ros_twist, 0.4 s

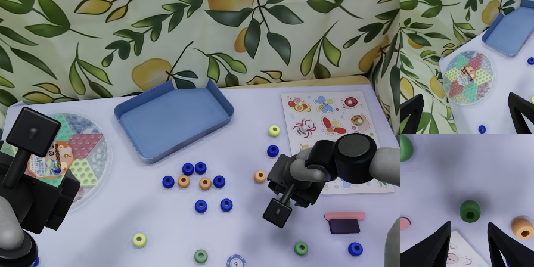R 314 -183 52, 0 1 -100, 65 76 0, 39. L 282 239 368, 80 -2 -59, -34 -83 -43, 89. Camera 12 48 827, 53 -7 -85, -13 -99 0

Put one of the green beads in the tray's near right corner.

right_twist: {linear: {x: -0.001, y: 0.004, z: -0.023}, angular: {x: 0.00, y: 0.00, z: 0.00}}
right_gripper: {position: 0.040}
left_twist: {linear: {x: 0.000, y: 0.000, z: 0.000}, angular: {x: 0.00, y: 0.00, z: 0.00}}
left_gripper: {position: 0.089}
